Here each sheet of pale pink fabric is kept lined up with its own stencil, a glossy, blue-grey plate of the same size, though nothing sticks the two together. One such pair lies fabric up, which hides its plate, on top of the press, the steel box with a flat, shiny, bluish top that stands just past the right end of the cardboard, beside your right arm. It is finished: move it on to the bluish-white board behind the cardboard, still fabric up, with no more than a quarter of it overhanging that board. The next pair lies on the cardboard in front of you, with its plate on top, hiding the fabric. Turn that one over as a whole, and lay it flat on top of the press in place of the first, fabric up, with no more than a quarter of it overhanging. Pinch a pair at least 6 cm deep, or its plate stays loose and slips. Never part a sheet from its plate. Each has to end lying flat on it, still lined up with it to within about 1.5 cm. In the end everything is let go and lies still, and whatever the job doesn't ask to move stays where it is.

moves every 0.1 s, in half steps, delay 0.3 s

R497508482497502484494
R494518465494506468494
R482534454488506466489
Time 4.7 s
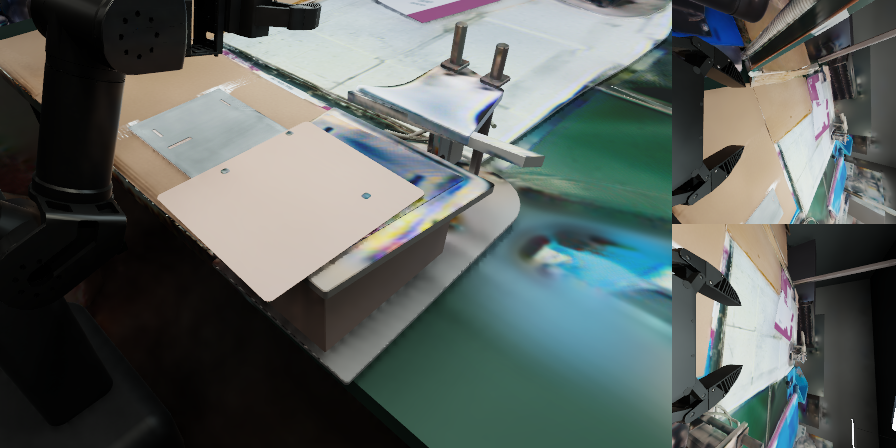C544 R485575441557528578581499441094e411604345 L350576537575559531537502407095e266577464

R476532456488504468492e470450365
R473526450488506468489e474440377
R474526444484506468492
R467522441485506470488
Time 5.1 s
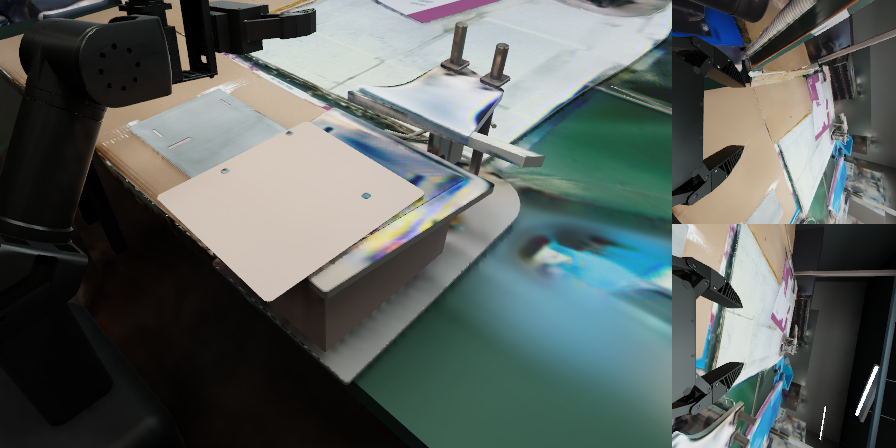C544 R484576434565516574576480438087e405600326 L350576537575559531537502407095e266577464

R466516437484506468491
R475516462489502484494
R477512459489502486491
R474496444490506475493
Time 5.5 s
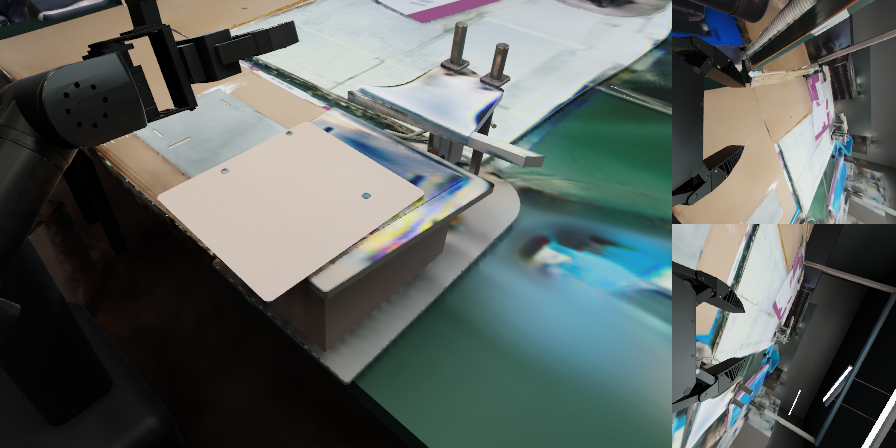C544 R480578422572505569564456436075e399587305 L350576537575559531537502407095e266577464

R475504452489504482494
R475502452489502482490
R473492440488504478492
R473502440484504480494e456428467
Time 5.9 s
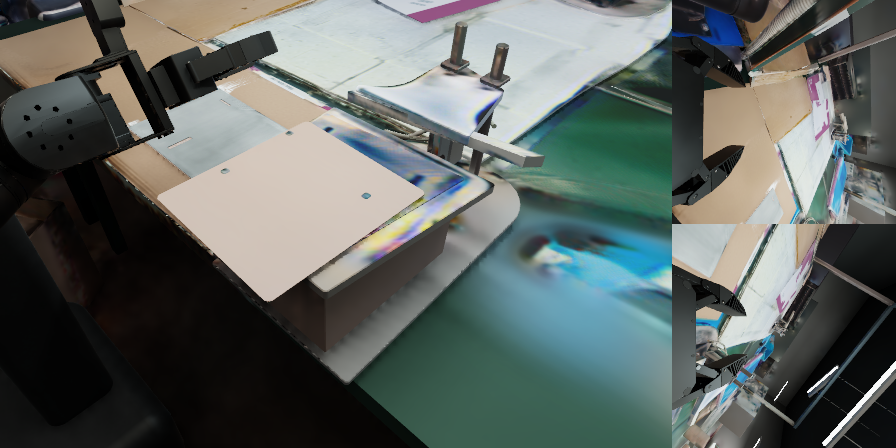C544 R475578413574499567554443438066e393575294 L350576537575559531537502407095e266577464

R473498440485504482490e452424472
R474494434485504482492
R472492432485504482494
R482496458490502490500
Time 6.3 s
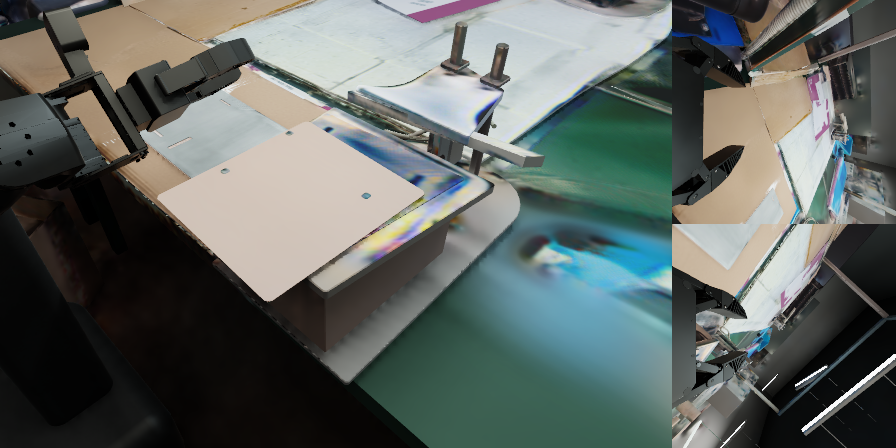C544 R469576402575493565543430443057e387561287 L350576537575559531537502407095e266577464

R484498456488502492492
R479488441485502486492e455420500
R476490431481502485494e452406504
R486496454486502490500
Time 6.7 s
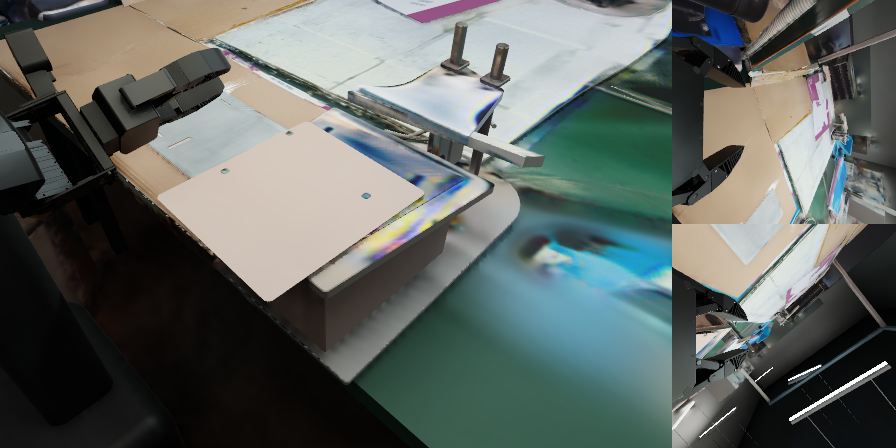C544 R464574391576490565534422448049e379546283 L350576537575559531537502407095e266577464

R488498453486500492500
R483490438486500488500
R483492426480500489500
R490498453485500495500e503430508
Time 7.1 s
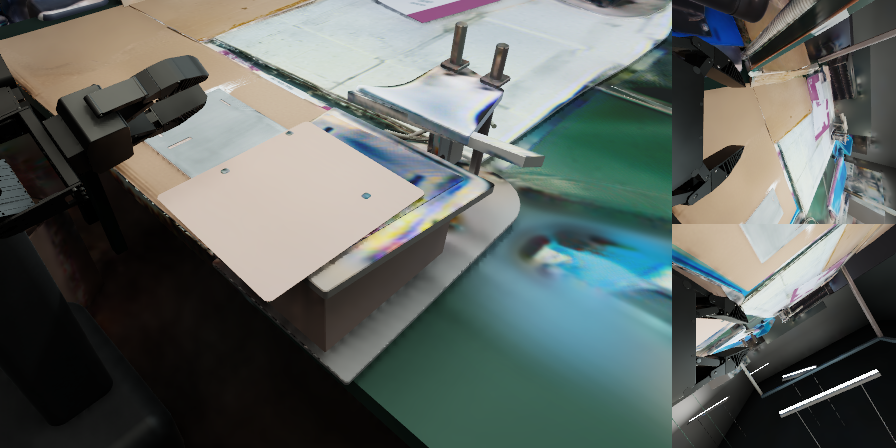C544 R460572380575489565527415455043e372531284 L350576537575559531537502407095e266577464

R492500453485500495500e514434508
R487500439482498493500
R489504425479498494500
R493504450485498497500e518446511
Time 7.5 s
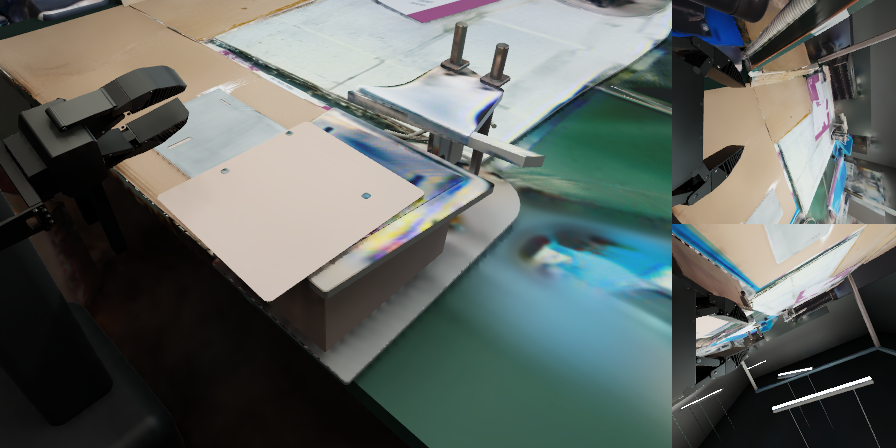C544 R458570369575491566521409464043e370516286 L350576537575559531537502407095e266577464

R498510452483498497500e529452505
R496518442479498496500
R497522427477498496500
R500514453487498498500e525472504
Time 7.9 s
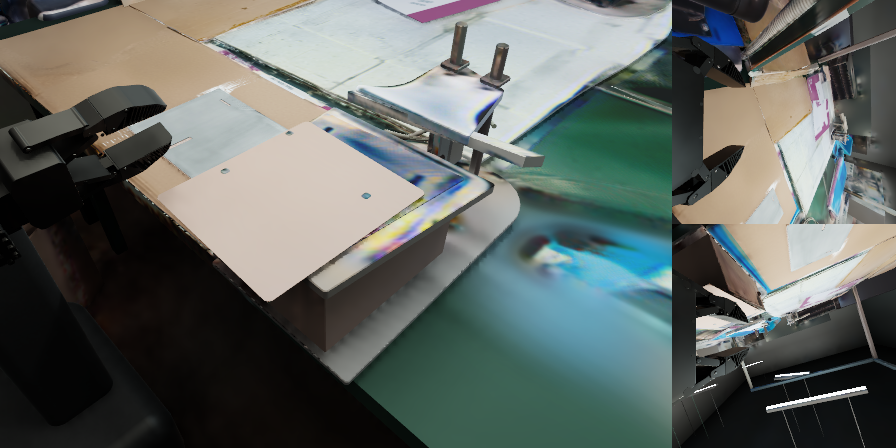C544 R456570357574495568517405474043e372505288 L350576537575559531537502407095e266577464

R504522457485500497500e532480498
R505536448479500498500
R505538438477500498500
R505524459486498499500
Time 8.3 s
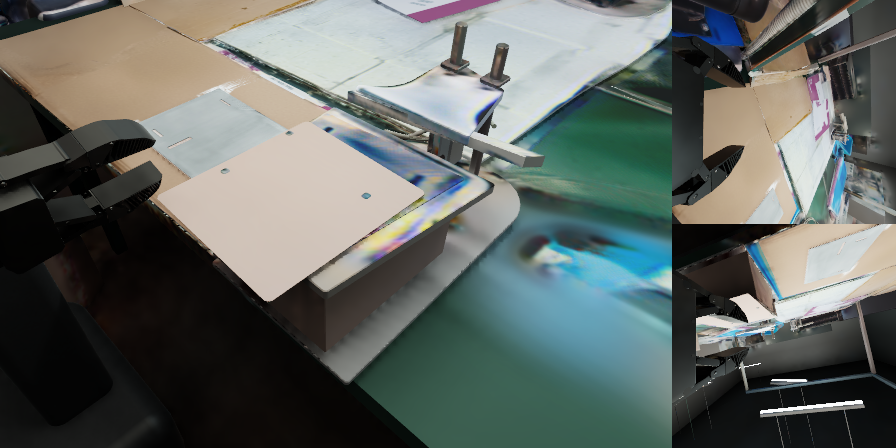C544 R456573347573501569515402486043e376499289 L350576537575559531537502407095e266577464

R507524470487500498500
R508526474487500498500
R508526474489500498500e523504492
R506522479492500499500e523502492
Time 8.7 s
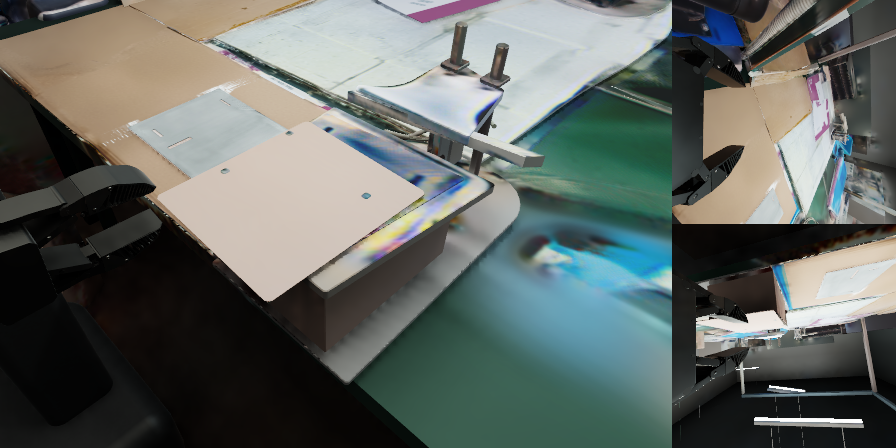C544 R457579337573509568513401499043e379498289 L350576537575559531537502407095e266577464

R503518483494500499500
R501516486494500499500
R502514489
R504512489494500501500
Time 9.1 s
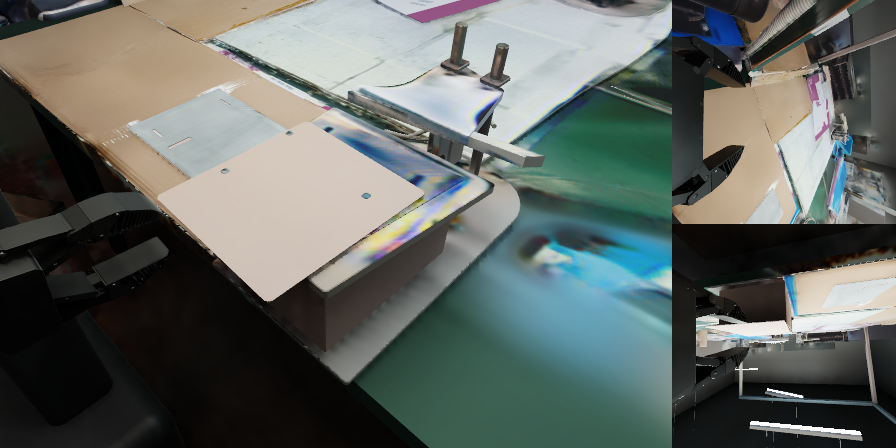C544 R458583333573512568512401505043e381499288 L350576537575559531537502407095e266577464

R504512489494500499500
R504512489
R503508493498500500500
R500504498
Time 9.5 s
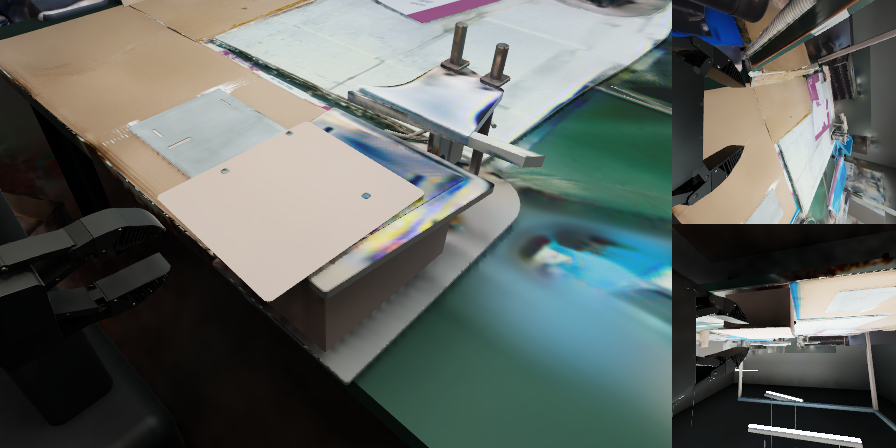C544 R459586330573514567511401509043e382500287 L350576537575559531537502407095e266577464

hold
hold
hold
R519514515508498490489
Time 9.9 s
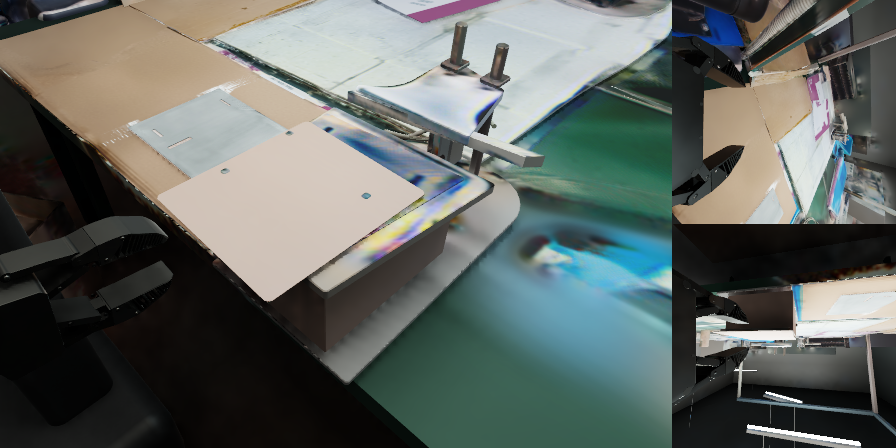C544 R459587329573515567511401510043e383501286 L350576537575559531537502407095e266577464

R538526532519498478489
R546520543517498481490
R544512541510500490495
R542504539
R540500540
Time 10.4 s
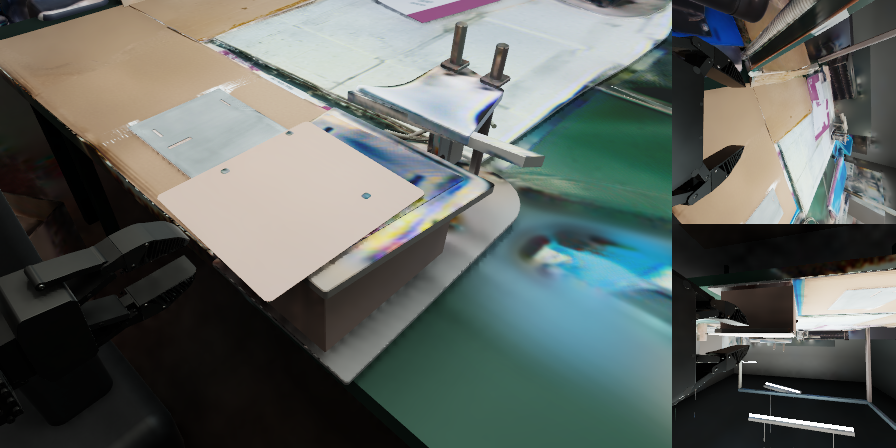C544 R463590332573506568504400505035e384509283 L350576537575559531537502407095e266577464

R525486526
R508474511
R500474500
R497476496
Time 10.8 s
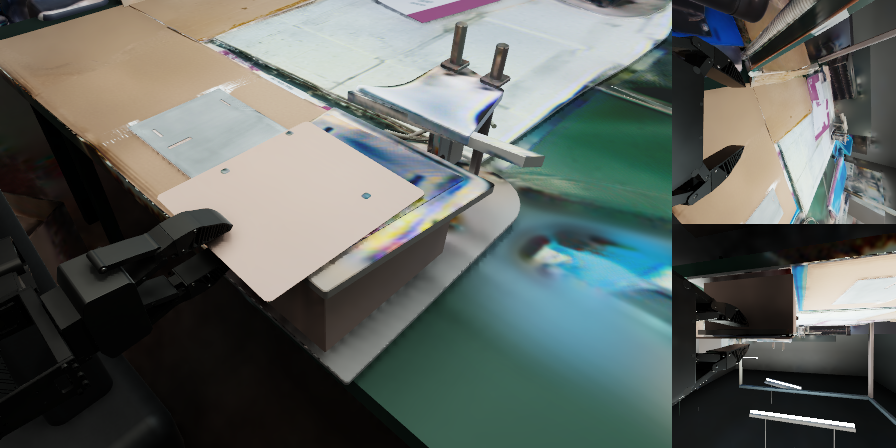C544 R472591340573500568500400500031e388517280 L350576537575559531537502407095e266577464

R490484490
R483490485
R480496479
R477500476
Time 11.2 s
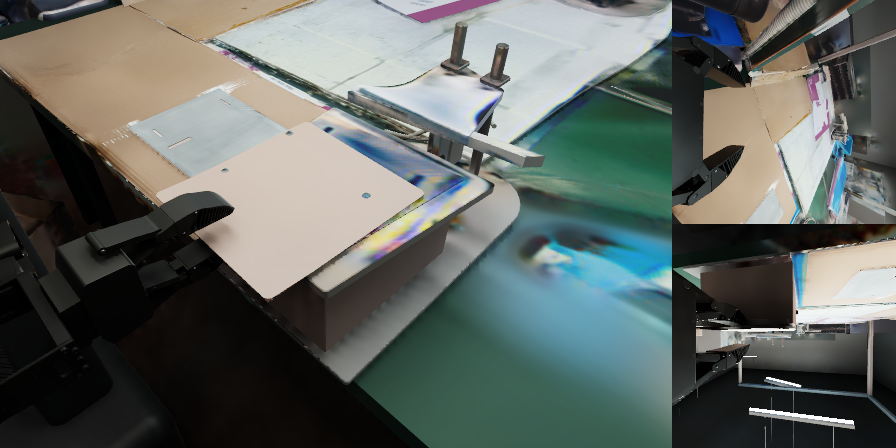C544 R472587340573500568500400500031e387515281 L350576537575559531537502407095e266577464

R477502476
R477500476
R485510484
R495520493
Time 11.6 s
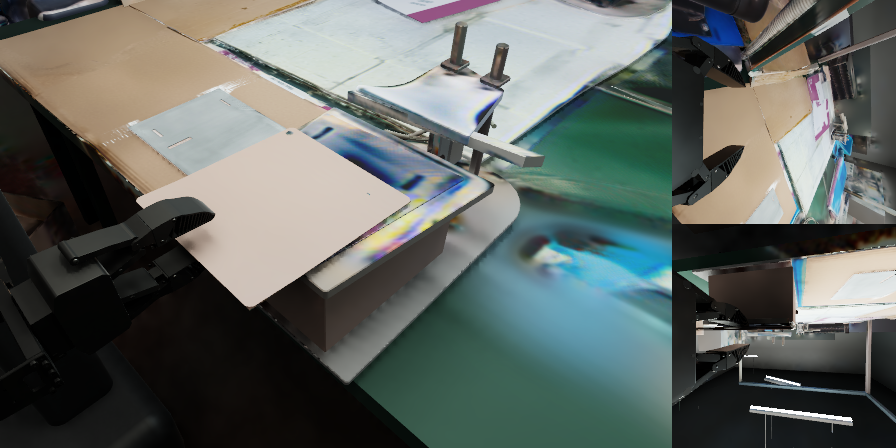C544 R468586337573499568499400500031e385512282 L350576537575559531537502407095e266577464

R505520505
R510516510
R515512516500498500495
R519508517500498500495
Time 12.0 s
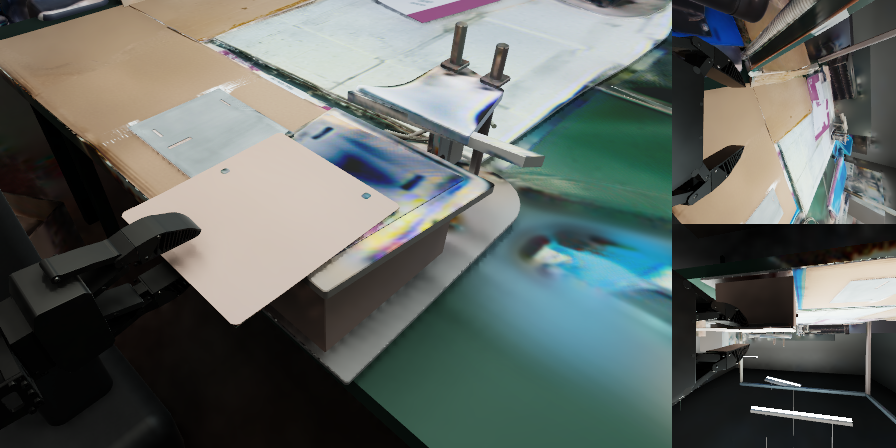C544 R466588334573500568500400500031e384513282 L350576537575559531537502407095e266577464

R519504515
R512500510
R510498508
R510500510
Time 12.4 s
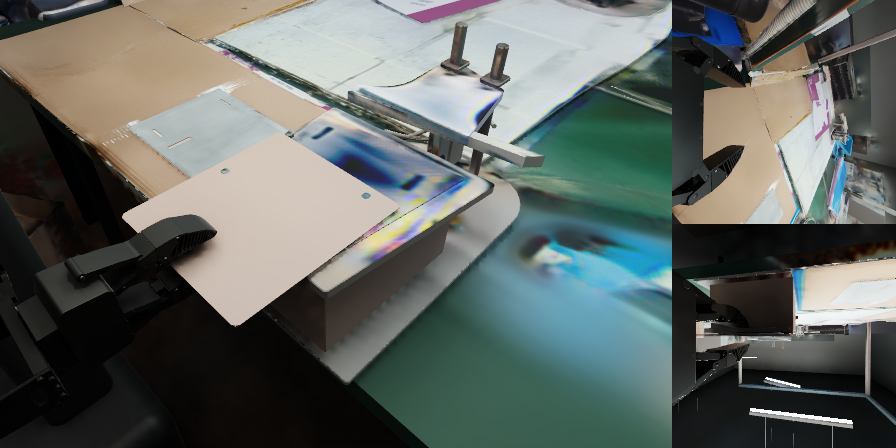C544 R468591337573500568500400500027e386516281 L350576537575559531537502407095e266577464

R513500514
R513500514
R512500512
R508498509
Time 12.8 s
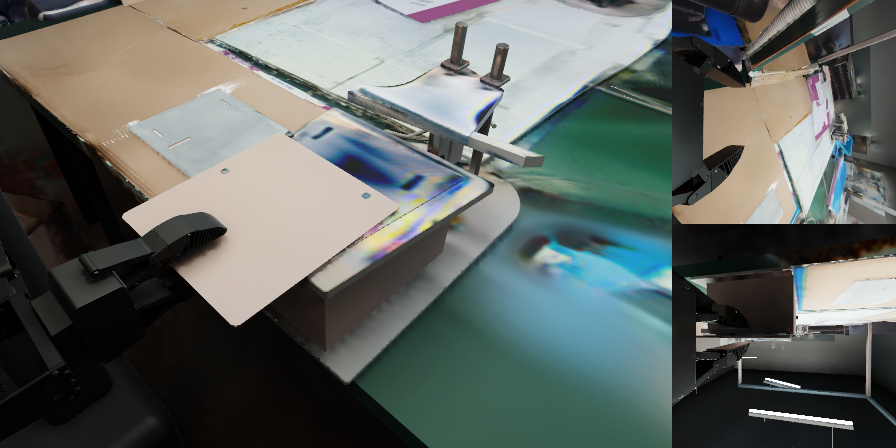C544 R470591339573500568500400501026e387517280 L350576537575559531537502407095e266577464

R505498505500500500474
R503498504500500500474
R502498502500500500482
hold
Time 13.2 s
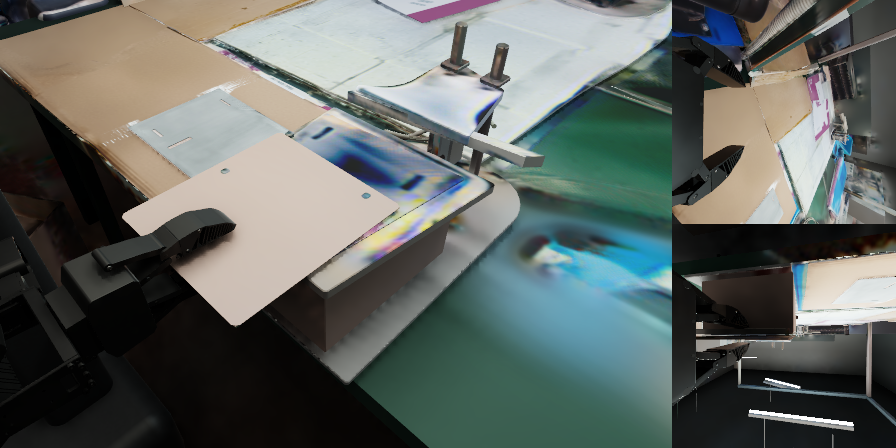C544 R472592340573500569500400500026e388518280 L350576537575559531537502407095e266577464

Re492506501
Re492506501
hold
hold
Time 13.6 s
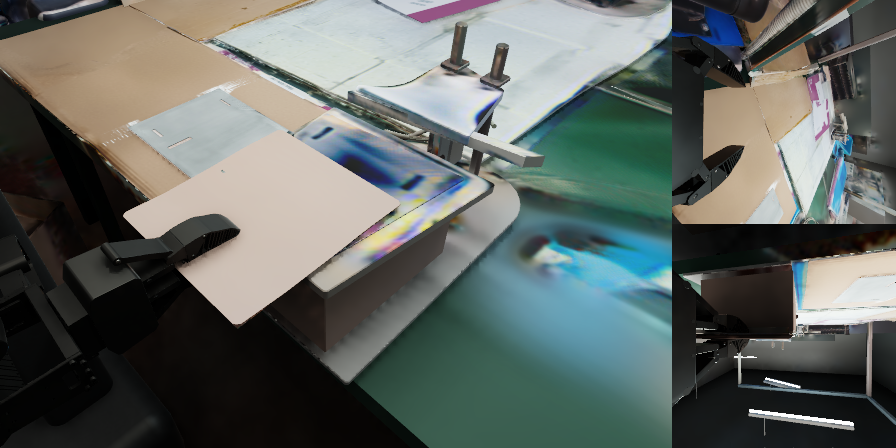C544 R472591341573500568500400500003e388518280 L350576537575559531537502407095e266577464

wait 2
R498486500
R498472500
R497456509
R497448519502496498498
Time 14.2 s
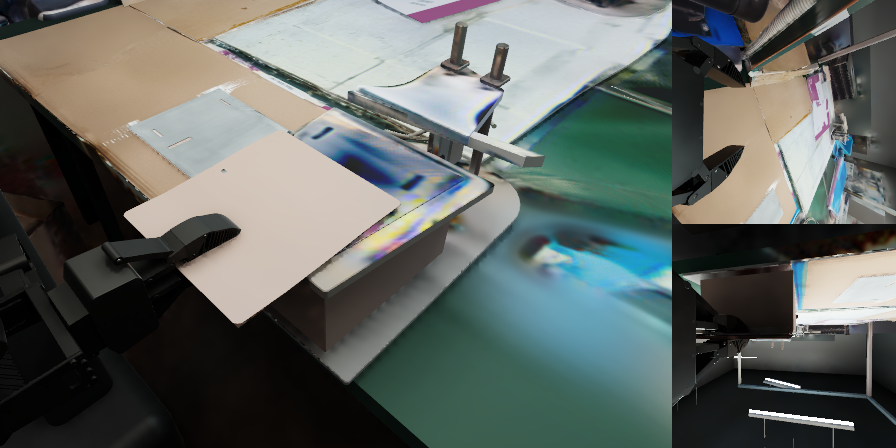C544 R472591341573501568500400501003e387518280 L350576537575559531537502407095e266577464

R495434550502490498498
R491424575502486498498
R494436582504484497498
R501456575502486498498
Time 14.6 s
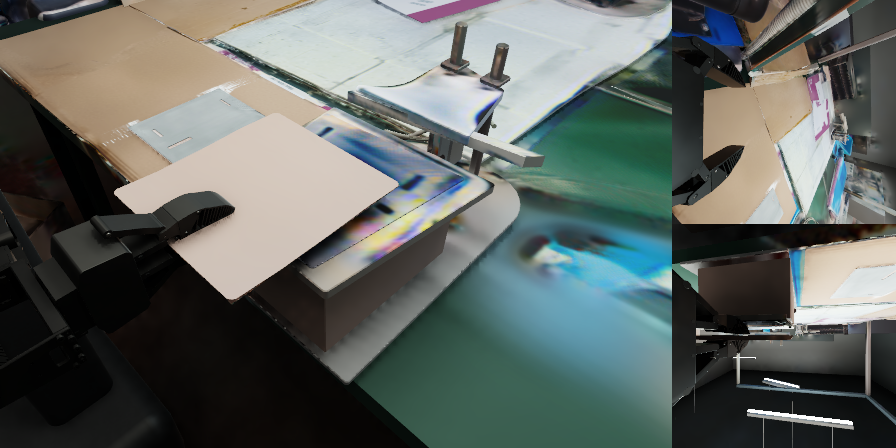C544 R472583343572501570501400501003e385512282 L350576537575559531537502407095e266577464

R505464574502488498498
R503472550504492497498
R505478552504494497498
R510482565502492498498
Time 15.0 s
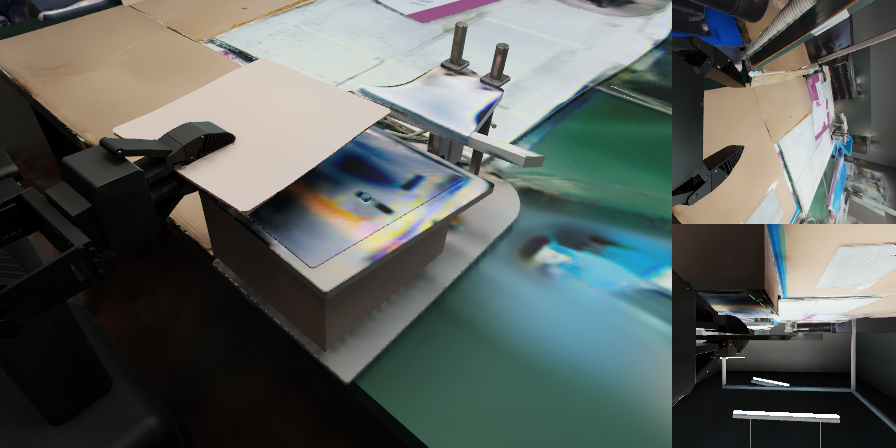C544 R471574358565501576500400501003e385508283 L350576537575559531537502407095e266577464

R508478580504490497498
R507482554504494497498e517528491
R508484555504494499498e519534491
R512486567504492499498
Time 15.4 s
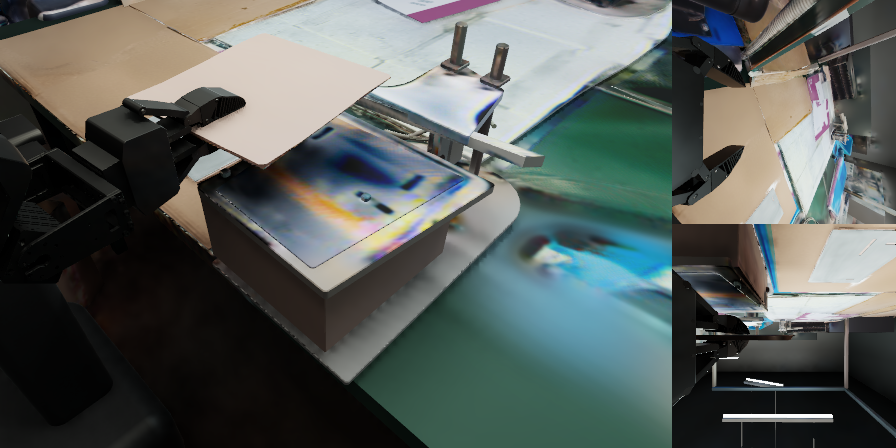C544 R473571369561501579500400502003e389510282 L350576537575559531537502407095e266577464

R510482579506490497498
R506486554504494497498
R506488554
R512494565502496500498
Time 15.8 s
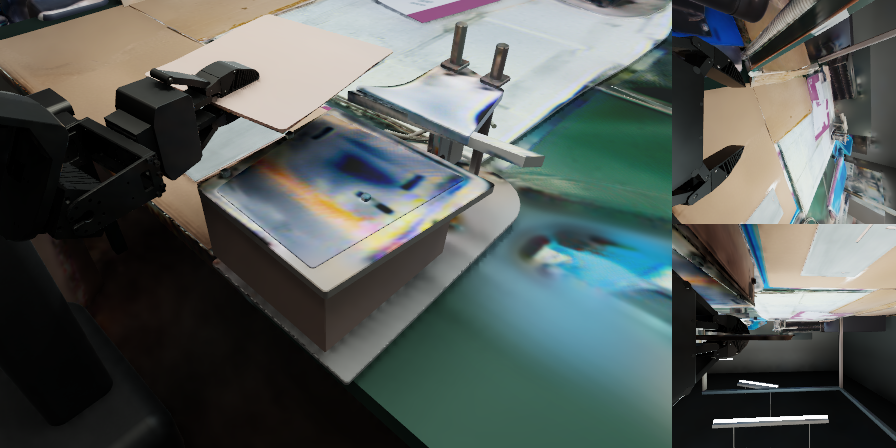C544 R475570379558501581501400501003e394516280 L350576537575559531537502407095e266577464

R508490580504492499498
R506492554504494499498e541544501
R503492552e541546505
R511496563502498498498
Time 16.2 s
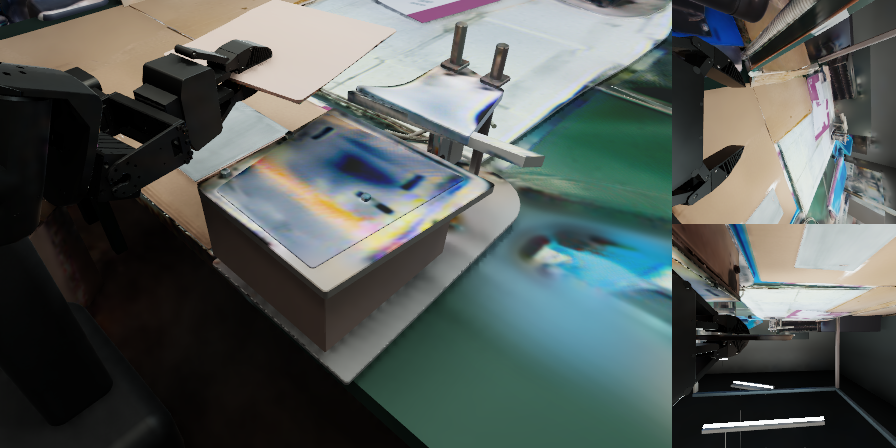C544 R478570393555501583500400501003e406524279 L350576537575559531537502407095e266577464

R508496578
R504494554502496500498
R504496554
R511500563
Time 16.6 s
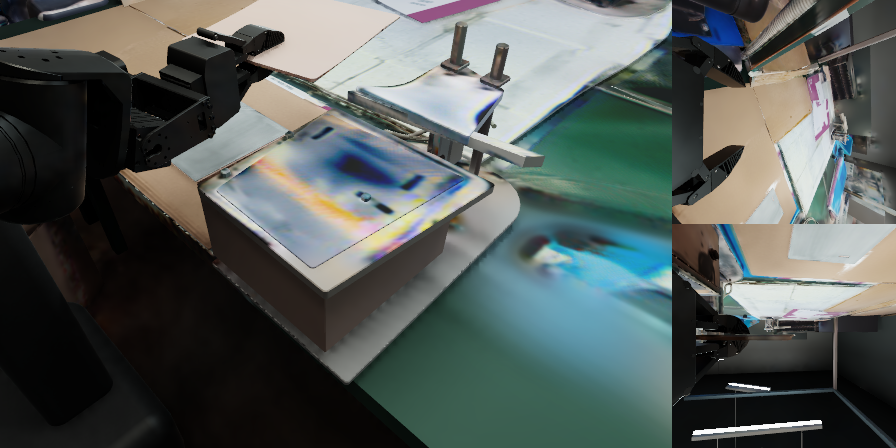C544 R480570404554501584500400501003e418533281 L350576537575559531537502407095e266577464

R507502576502496500498
R505500552e559516534
R507500550500496500498e560510542
R513506561
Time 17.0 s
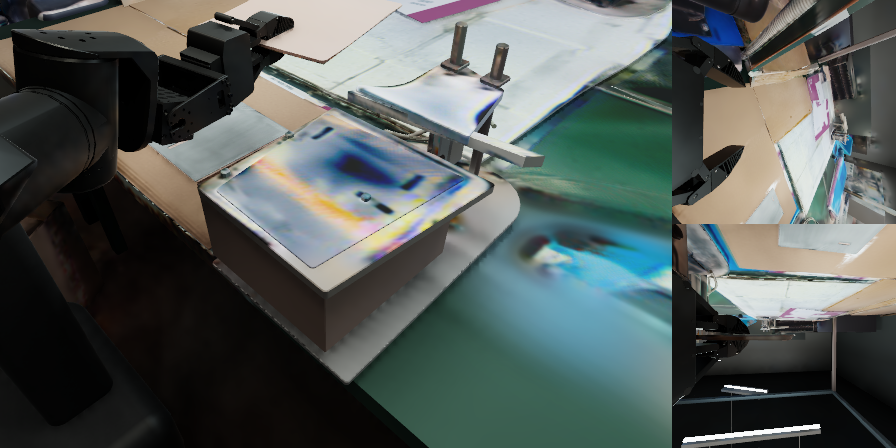C544 R482572416553501585500400501003e434537288 L350576537575559531537502407095e266577464

R511504575500498498498
R507502552
R507504550500498498498
R514514558498500502498
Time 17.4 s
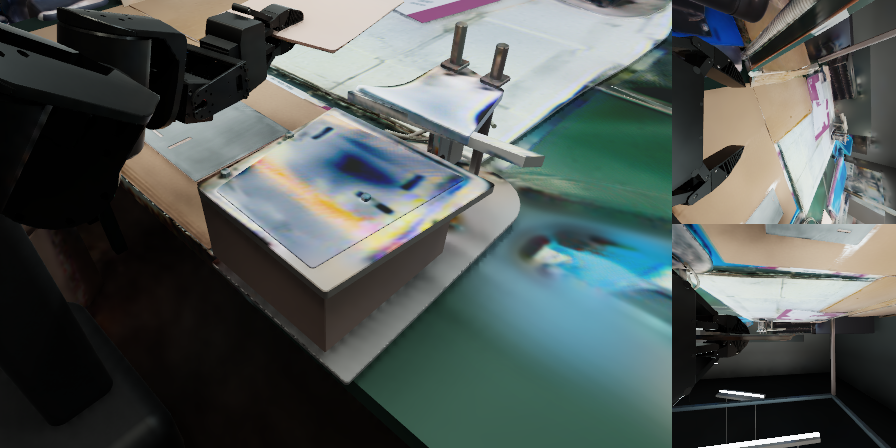C544 R485574428552503585502400503003e450538299 L350576537575559531537502407095e266577464

R513510573498498500498
R509498549
R510508547500500498498
R516522554496502501498
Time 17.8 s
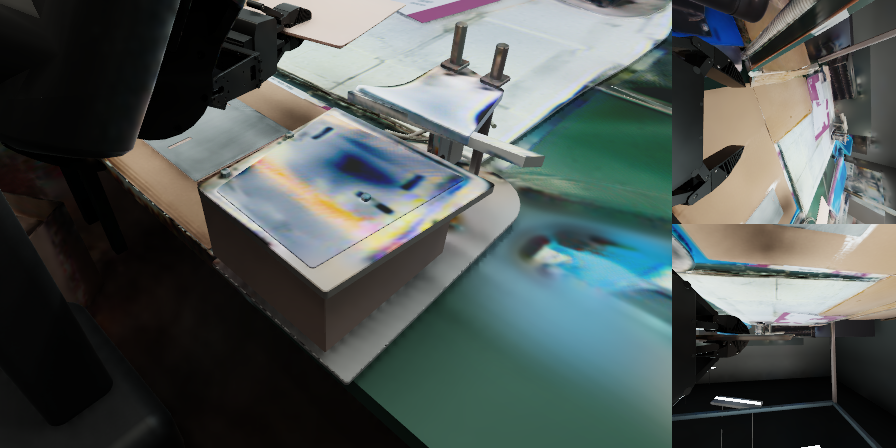C544 R487578439552506585504400505003e464533316 L350576537575559531537502407095e266577464

R516522568
R510512545
R512518543498502500498
R515528552496502503498
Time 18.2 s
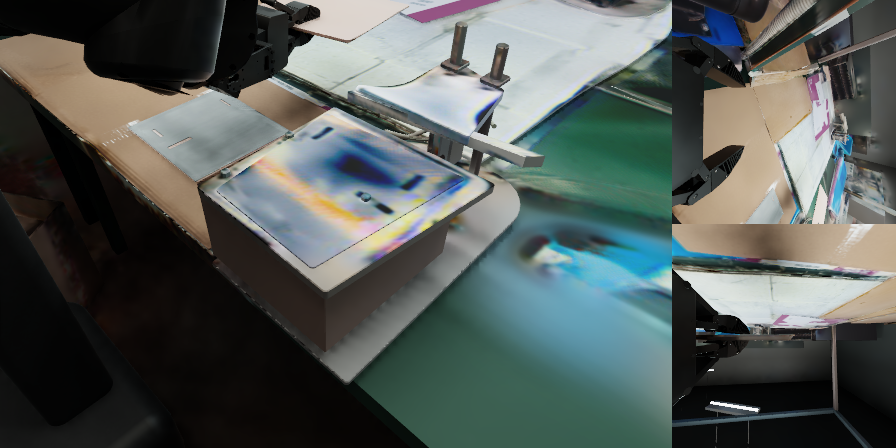C544 R490582450552509585504400508003e471531331 L350576537575559531537502407095e266577464

R517526564498500502498
R514518542
R512520543498502500498e503506552
R515532552496504503498e501510565
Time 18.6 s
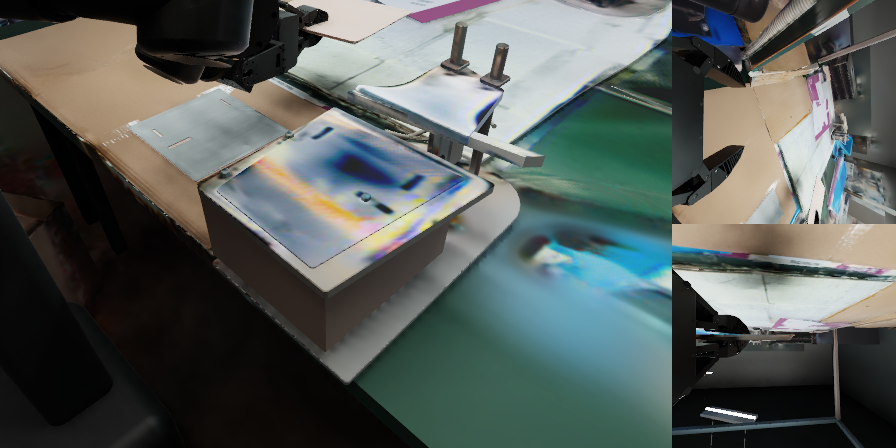C544 R493588460553512584506401510003e474533343 L350576537575559531537502407095e266577464

R515532562498502502498
R513520540
R513524538498504500498
R515534550496504503498
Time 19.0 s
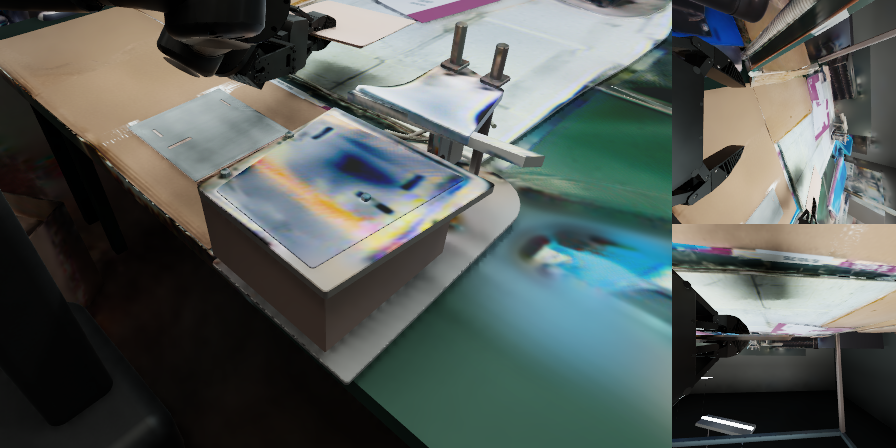C544 R496594469554515583508401513003e475535355 L350576537575559531537502407095e266577464

R513538561496504503498
R513524538
R511524539498502502498
R516532546496504503498
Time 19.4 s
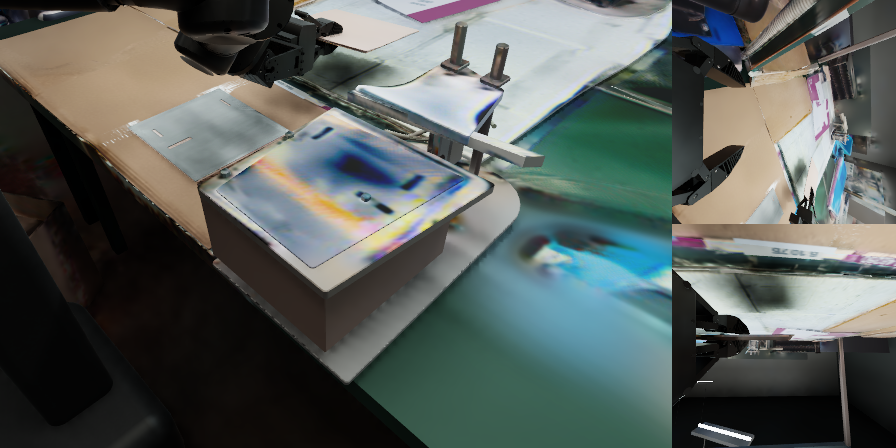C544 R499601478556519581510402516003e474539365 L350576537575559531537502407095e266577464

R513532550498504502498
R511526541498504502498
R509522529
R507518525500502502498
